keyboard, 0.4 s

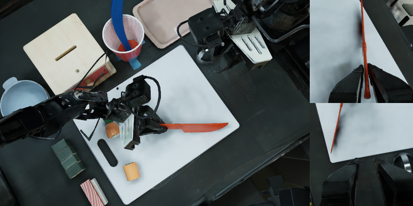R 131 547 163, -26 89 -38, -38 27 89, 19. L 15 662 35, 86 48 -20, 8 -51 -86, 4. Camera 704, -1 99 14, 100 1 0

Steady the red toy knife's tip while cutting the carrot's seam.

R> f1 L> d1 f1 k1 x4
